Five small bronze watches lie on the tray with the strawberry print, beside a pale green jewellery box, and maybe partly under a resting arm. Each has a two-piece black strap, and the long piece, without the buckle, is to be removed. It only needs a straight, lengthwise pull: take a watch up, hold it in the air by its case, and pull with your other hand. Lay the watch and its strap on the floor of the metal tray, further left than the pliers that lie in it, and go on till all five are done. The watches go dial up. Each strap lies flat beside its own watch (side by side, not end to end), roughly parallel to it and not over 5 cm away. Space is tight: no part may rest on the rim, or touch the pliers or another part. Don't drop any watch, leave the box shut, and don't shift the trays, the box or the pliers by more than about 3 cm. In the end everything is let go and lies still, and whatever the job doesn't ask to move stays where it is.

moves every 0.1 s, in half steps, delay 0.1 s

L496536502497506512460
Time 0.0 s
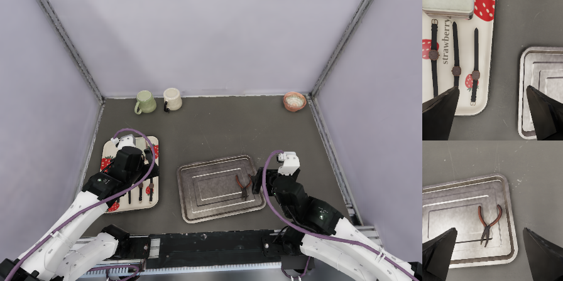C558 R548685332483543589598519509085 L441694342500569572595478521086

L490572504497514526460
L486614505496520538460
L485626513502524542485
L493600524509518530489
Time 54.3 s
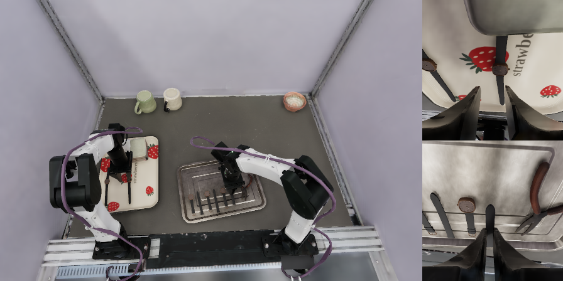C558 R522727332495600503598504521009 L412726346495600498599505514032

R500506498 L518504511505504488500
L516502509504504490500
R498496502 L512502507502502492500
L508502502
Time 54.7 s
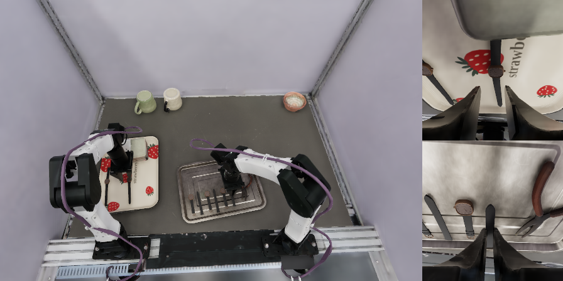C558 R522728331496600502598503521009 L414726348499600500599501513032

hold
hold
hold
hold
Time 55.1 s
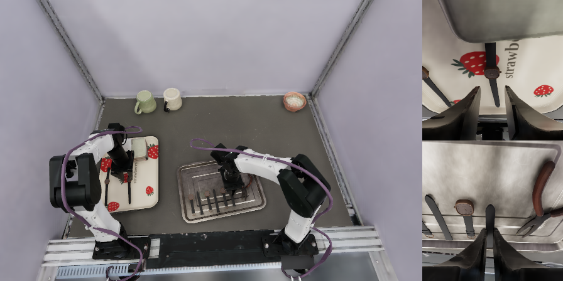C558 R522728331496600502598503521009 L415726348501600500599499512032

hold
R498498502
R498498504
R498498504
R498498502
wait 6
R502504500500498500492 L498512498
R504510498498496498492 L498524496
R506516494496496496492 L498530496
R508520492494496494492 L498530502
R506520492494496494492 L498524508
R506518494494496494492 L497520512
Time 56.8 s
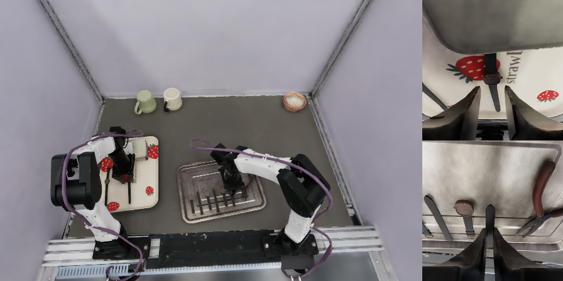C558 R523729331497600501598503521009 L415731346501600498599499512032

R506514496496496496492 L498514510
R504510496 L498508508
R502508498 L498504506
R504508498 L500504506
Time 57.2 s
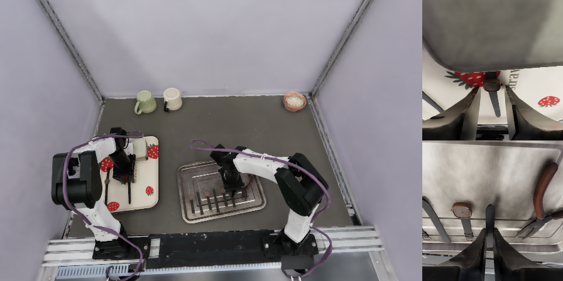C558 R523730331498600500598502521009 L415732346501600498599499512032

R504508498 L500504506
R502506498 L498504506
L498504506
L498504506
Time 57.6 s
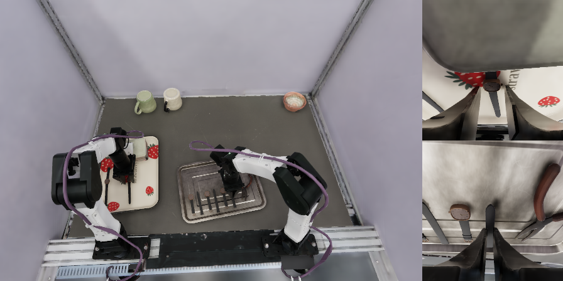C558 R523731331499600499598501522009 L415732346501600498599499512032

L498504506
R500500500500500500514 L500502504502500500469
R500500500500500500509 L500500502504500500469
R500498500500500500508 L498502502502500500479
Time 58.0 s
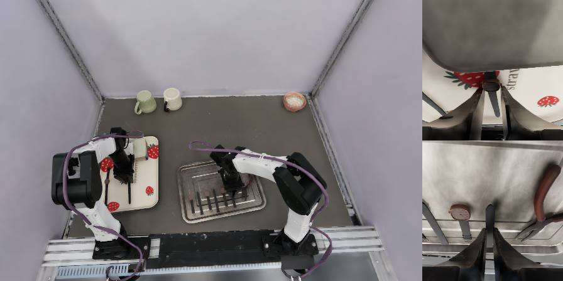C558 R523731331499600499597502522019 L415732346501600498599499512019

L498502502502500502483
R494480506506500506500 L498484502502500502483
R489462512511500513500 L498464502502500502483
R489438512511500513500 L498428502
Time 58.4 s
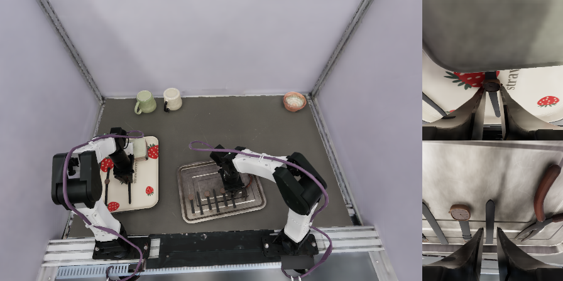C558 R523730331498600500597502522018 L415732346501600498599499512019

R490416510512500511500 L496390506
R488414505520500509500 L525358513508498502490
R492422496526500507500 L556344510508498502490
R495432482532500505518 L606380497
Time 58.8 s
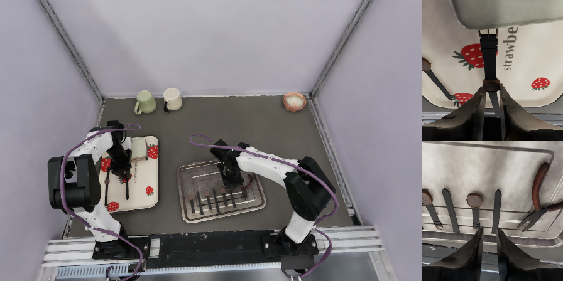C558 R519720333491599509597507525018 L417717349501600501599499512019

R495438482536504504518 L643418486498494500490
R495448482538506502513 L661458481494490500490
R493454484540510502500 L663476487496484500490
R489458485542510504500 L664486501500482500490
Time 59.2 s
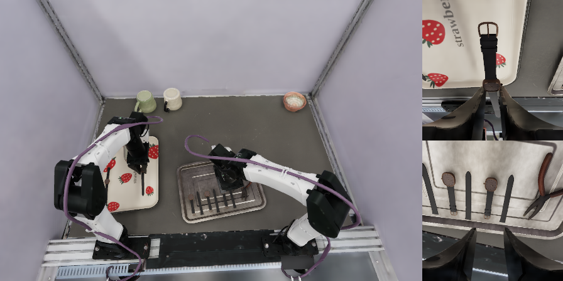C558 R516710328486596524595506530036 L441709347501600500600499506019

R482456491544512506500 L664496507500480502490
R478454497546512508500 L666498509500480502490
R476454499548514510500 L666496509502480500490
R476456499548514510500 L666494509504480500490
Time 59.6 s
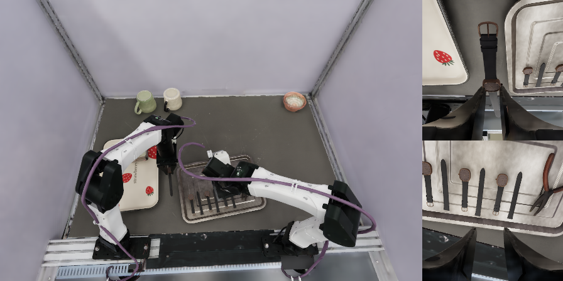C558 R511705323483590541594503533036 L468711348500600499600500508019

R476456499550516512500 L664494507502480500490
R482460505550516512500 L650494507502482502490
R487464511551516514500 L632496504500482502490
R494492538540516512500 L596494500500484504490
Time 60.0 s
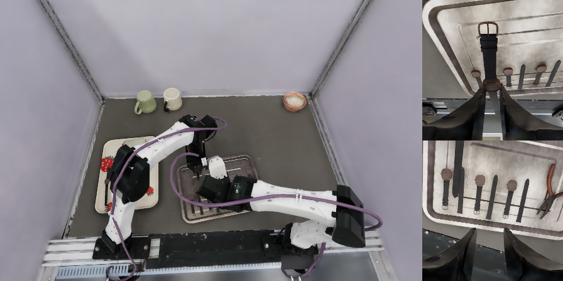C558 R506700319479578559594499535036 L496713350501600501599499512019

R497516562528516511500 L570490499500486504490
R497534578520516509500 L534486498500488504490
R494542582514512507500 L512484499500492504490
R493540570512508505500 L498484498500494504490
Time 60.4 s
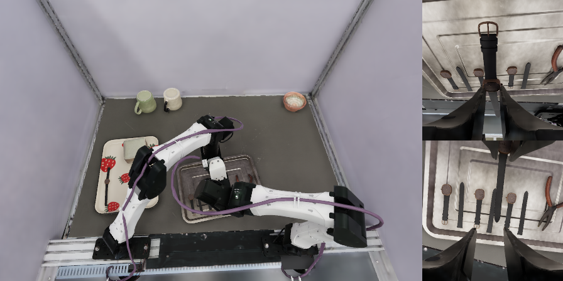C558 R506705325480574564595500530036 L503713349500600500599500515019

R491530558510504504500 L498484502
R492514538510502506500 L500486504
R495506526508502506500 L500488504
R499502516506502504500 L500492504
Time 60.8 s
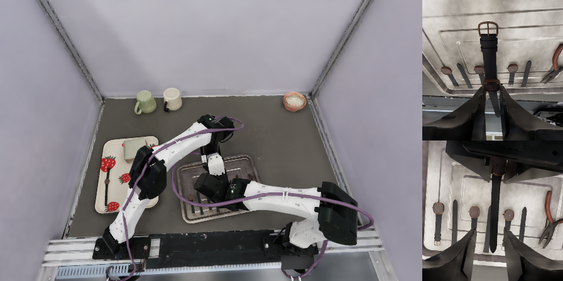C558 R504709331480572566595499530036 L503712349500600500599500516019

R501502512 L500496502
R505502512
R506504510
R506504510
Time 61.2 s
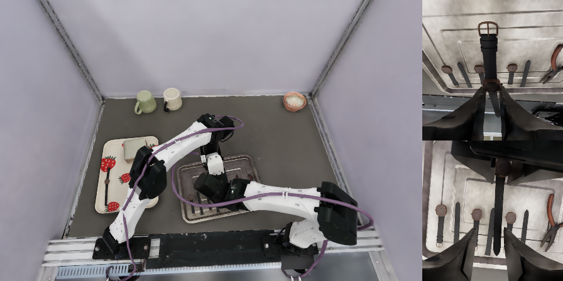C558 R504709331479571567595500530036 L503712349499600500599501517019

R506502508
R504500506
R502500504
hold
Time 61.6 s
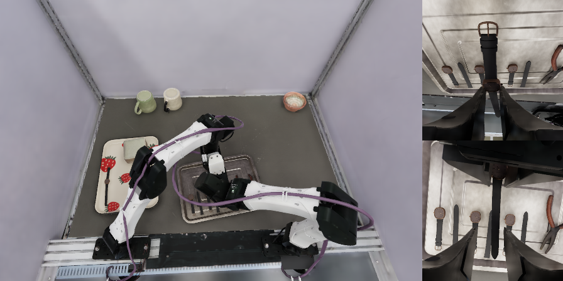C558 R504709332479571567596500529036 L503712349499600500599501517019

hold
hold
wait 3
R510500502500502500464
R516500505500504500464
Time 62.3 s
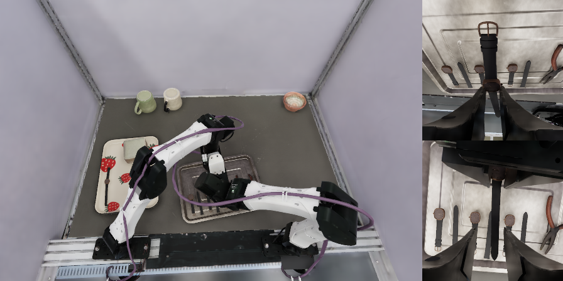C558 R505709332480571568596500529023 L503712349499600500599501517019

R514500503500504500477
R508498498498502502492 L504498500
R506496498498500502492 L502496498
R506494496498500502492 L502496498
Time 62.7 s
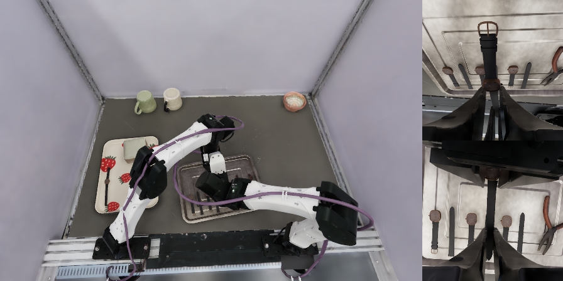C558 R506710333481571568596499528009 L503712350498600501599502517019

R513504473494498498492 L499494524506498498490
R520514447488494495492 L494490548514496499490
R525526423484490491492 L491488572520494499490
R530540403477488485492 L484488589526492499490
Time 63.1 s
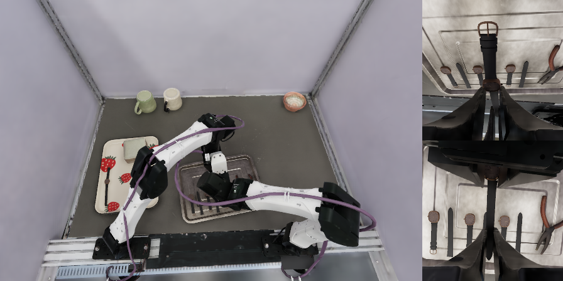C558 R507708333481568571597500525009 L504711350500600500599500517018

R533552383471482481492 L477488613534490502490
R540568366461478474492 L474488643546488500490
R551580348453474470492 L474484673558486499490
R557592332446470464492 L471482703570484499490
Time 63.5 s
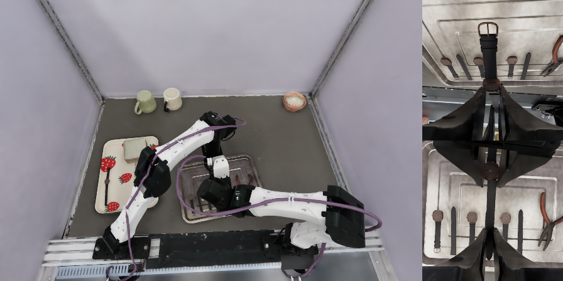C558 R507707330481563575597502523009 L504710347498600492599503515018

R559592342444468461492 L471484707574482497490
R549558398461484474492 L468486645550484500490
R522518457482502493492 L487512533516498507490
R513508477494508502492 L513522471498506504490
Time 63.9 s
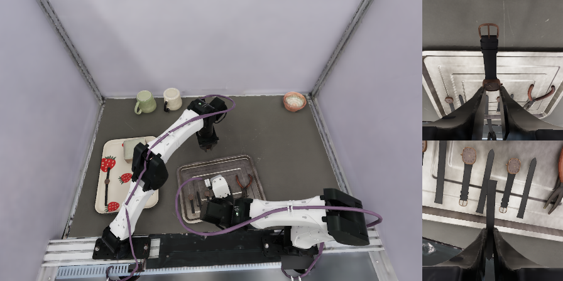C558 R513718311483580557592493538009 L499707373500598521597495525018

R511506482500512506492 L525538423488508503490
R507504482504512508492 L527542391482506501490
R503498488510512510492 L531540381484504495490
R500492494511514513492 L541528388489500487490
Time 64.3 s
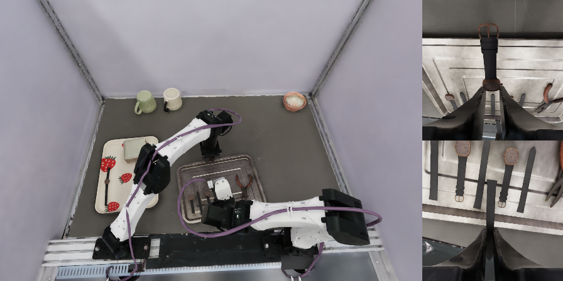C558 R514720310484580558594494534009 L502719357493599509598505519018

R498490498513516513492 L540528418491498484490
R496490500515516515492 L533540443489496483490
R496490498515516515492 L521542473493494486490
R498492498517516515492 L513540487497494488490
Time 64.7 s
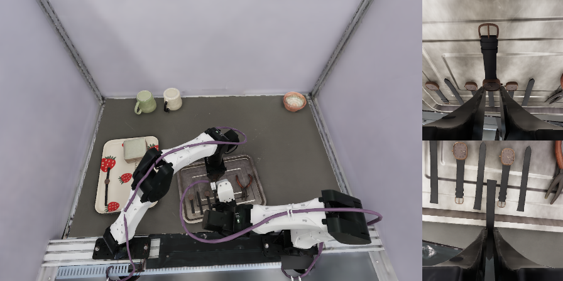C558 R515720309484575564596496528009 L506726345496600502598503517018

R498492500513512513492 L508522496500496490490
R496492500510508510492 L506510502500496492490
R498492500506506506492 L504500504502496494490
R496492498504504504492
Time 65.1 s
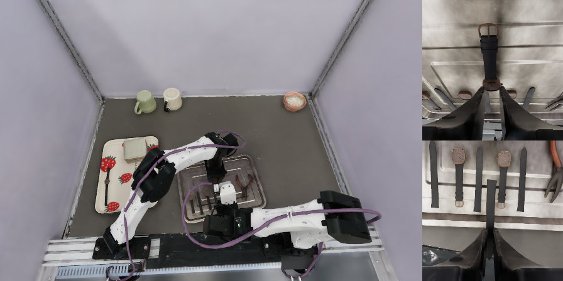C558 R515719310485572568597499523009 L507729344499600502598500518018

R496492498
R496494496 L496498500
R498494496 L494496498
R498494498 L496494498
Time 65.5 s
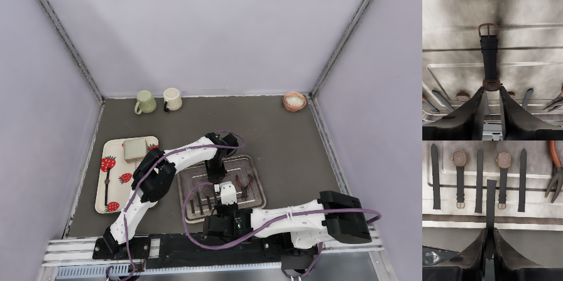C558 R514719309484571569597500523009 L507731344499600501598501519018

R500496500 L500490500
L502486502
L502486504
L500490502
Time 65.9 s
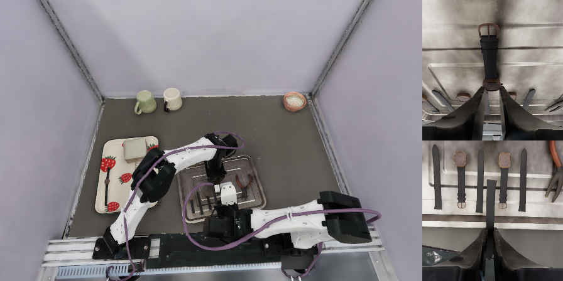C558 R514719309484570569598500522009 L507729344501600502598499519018

R498496500
hold
L498504500
L498504500
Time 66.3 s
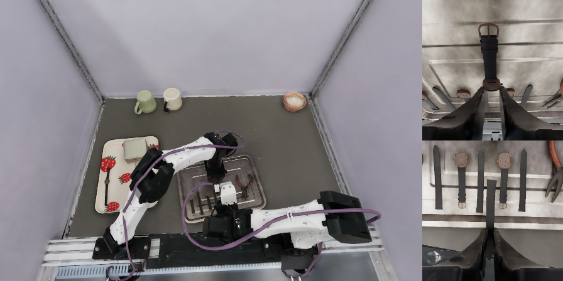C558 R514719309484570569598500522009 L507729344501600503598498519018

L498504500
L498504500
L498504500
L498504500
L498504500
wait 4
L496512500498500502490
L496520500496500504490
L494522498496500506504
L494526498494500506500
L496526496496502506514
L498524498496502506508
L500518498498502504506
